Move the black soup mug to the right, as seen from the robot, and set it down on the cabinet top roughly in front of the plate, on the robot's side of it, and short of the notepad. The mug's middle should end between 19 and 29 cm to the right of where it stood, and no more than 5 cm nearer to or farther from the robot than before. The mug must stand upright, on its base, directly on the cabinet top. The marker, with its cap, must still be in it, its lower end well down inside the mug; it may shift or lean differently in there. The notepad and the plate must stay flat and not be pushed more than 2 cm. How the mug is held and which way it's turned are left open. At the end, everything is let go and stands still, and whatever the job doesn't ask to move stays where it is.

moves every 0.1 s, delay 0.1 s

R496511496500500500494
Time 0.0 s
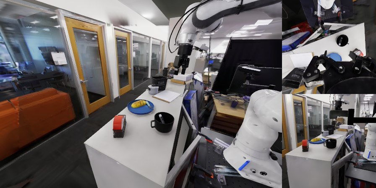C524 R559538402492599493428489431088e654474325

R492523492500501499494
R487535487501501499486
R484542484501502499490
R483544484501503499493
R483544484501503499491
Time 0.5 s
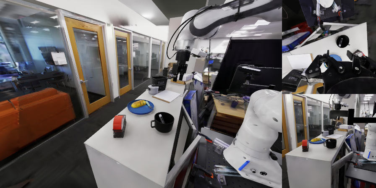C524 R556549398494600494428491431072e653474325

R484544485501503500490
R485543485501503500494
R486544486500504500490
R486545486500504500490
R486545487500504500490
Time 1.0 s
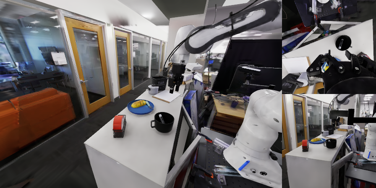C524 R552566394495600496427494432054e649473327

R487546488500504500489
R488544489500503500491
R490540491500503500493
R491532492
R493527494
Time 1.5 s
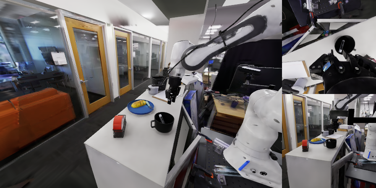C524 R549582391497600497425496434043e644472330

R494522495
R494518496
R495515496
R495513496
R495512496
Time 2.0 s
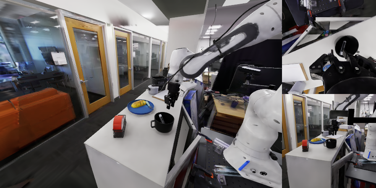C524 R548589391497600497425496434043e641472332

R495511495
R495511495
R495510495499503500500
R495507496
R495505496
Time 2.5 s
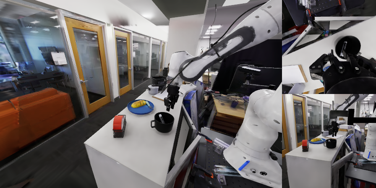C524 R548592390497600497425496434043e639472333

R495503497
R495501497
R495500497
R495500497
R495500498
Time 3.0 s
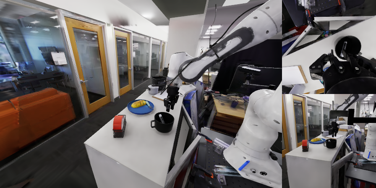C524 R548593390497600497424496435043e638472333

R497501498
R498501499
hold
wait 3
R503510502
R505518502
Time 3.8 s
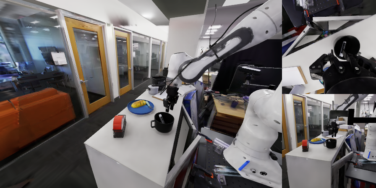C524 R547593389497600497423495436043e637472334

R508525503
R509522502
R508520503500499500492
R506516503500499501492
R505514503500499501494
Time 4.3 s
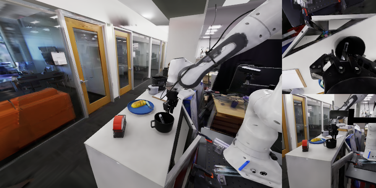C524 R548601389497600497423496436034e634471336

R505513503
R505512503
R505511503
R505511502
R505510502
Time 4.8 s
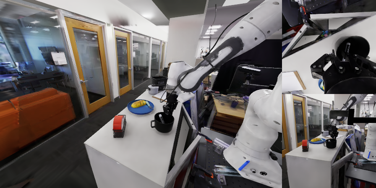C524 R548605389497600497423495437034e632471338

R505508502500498500466
R505505502500498500466
R505503502500498500470
R505501502500498500479
R505501502500498500488
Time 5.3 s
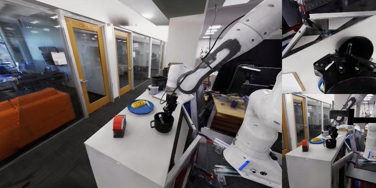C524 R548606389497600497423496437006e630472339

R505501502500498500495
R505501502500499500495
R505501501500499500495
R504501501
R504501500
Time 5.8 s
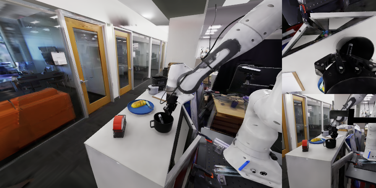C524 R548606390496600497424495435005e630472339

R504501500
R504501499
R503501499
R503501499
R503500499
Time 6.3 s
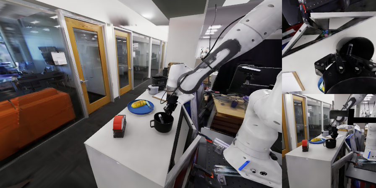C524 R548606390496600497424495435005e631472338

R502500499
R502500499
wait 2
R502490501
R503480503
R510471515
R515463528
R519463539
R520467546
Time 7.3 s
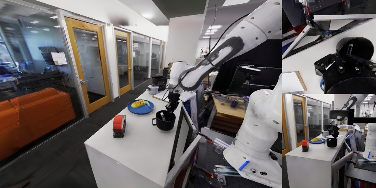C524 R554602394497600496424495436005e635471337

R519473544
R518480544
R518483544
R517485543
R517488546
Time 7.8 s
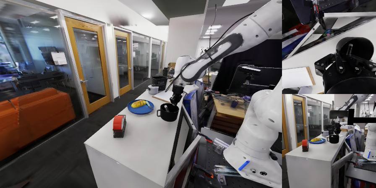C524 R563597409495600496423494436005e638472337

R517491548
R516493547
R517497549
R518499550
R516500549
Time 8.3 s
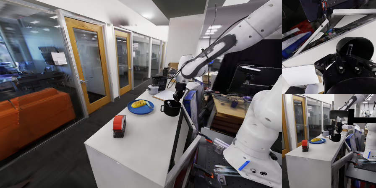C524 R572597422494600496423493436005e636472341

R514503547
R511505543
R507506539
R502504532
R498505527
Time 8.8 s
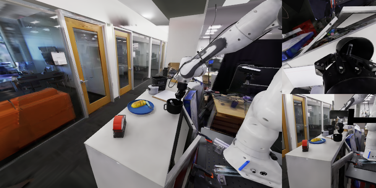C524 R580601433497600495424494436005e632472347

R495505524
R494505522
R493504521
R492502520
R491502518
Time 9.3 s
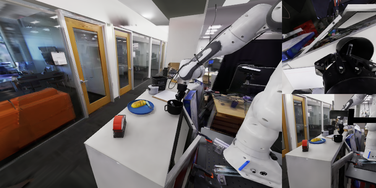C524 R581605435498600495424495435005e629473351

R491502517
R491503516
R491502516
R491501515
R491501515
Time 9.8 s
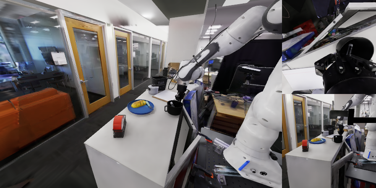C524 R581606436498600495424495435005e628473352

R491501514
R491501514
R491501514
R491500514
R492500512
R494500509
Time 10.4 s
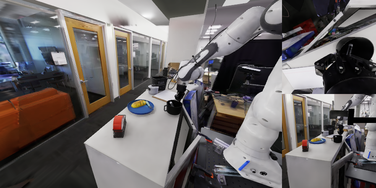C524 R580606438497600496424495435005e627474353

R495500505
R497500501
R498500499
R499500498
R499500498
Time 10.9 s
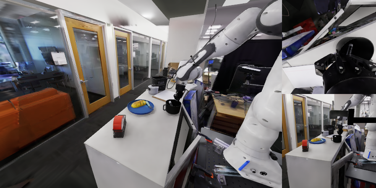C524 R579606440497600497424495435005e625474354

R499500498500500500521
R499500498500501500521
R500500498500501500519
R500499499500501500510
R501497499
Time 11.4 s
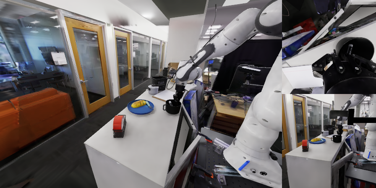C524 R579607440497600497424496435026e625474355

R501497499
R501497499
R501497499
R501497499
R501497499
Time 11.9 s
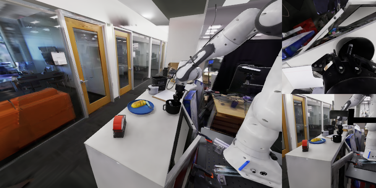C524 R579607440497600497424496436026e625474354

R501497499
R501497499
R501483499500500500515
R502470498500500500515
R502452497499500500512
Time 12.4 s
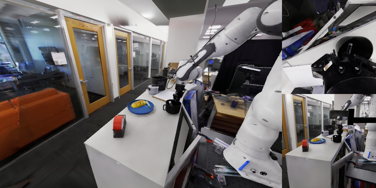C524 R578604440496600498423495436038e627474352

R504439497
R505451498
R506469498
R507488498499499497500
R508500499499499496500
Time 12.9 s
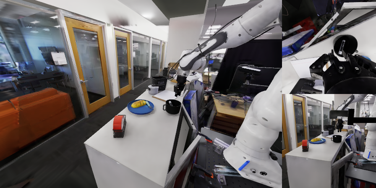C524 R578588440493600498423493436041e634472346

R505503501499499496500
R503503502
R501502502
R499501503
R499500503
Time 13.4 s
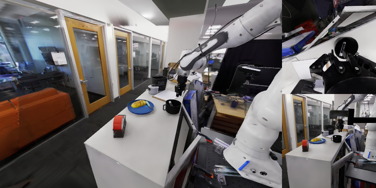C524 R579589439496600497424495436041e634472346

R498500502
hold
hold
hold
hold
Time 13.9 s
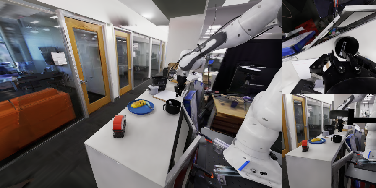C524 R579589440497600497424496436041e633472346

hold
hold
hold
hold
hold
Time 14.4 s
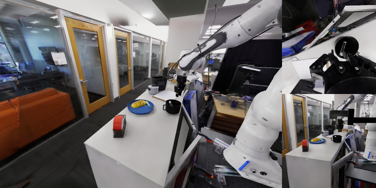C524 R579589440497600497424496436041e633472346

hold
hold
hold
hold
hold
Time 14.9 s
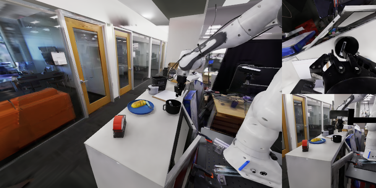C524 R579589440497600497424496436041e633472346

done
